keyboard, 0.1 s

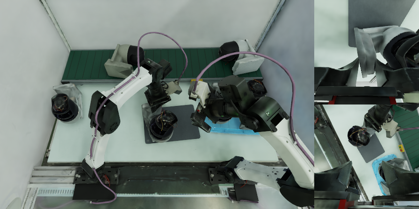R 136 638 341, -64 65 40, 40 -15 90, 85. L -38 822 473, 15 99 -7, 32 -12 -94, 41. Camera 951, -2 86 51, 100 2 0

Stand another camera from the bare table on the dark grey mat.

L> x41
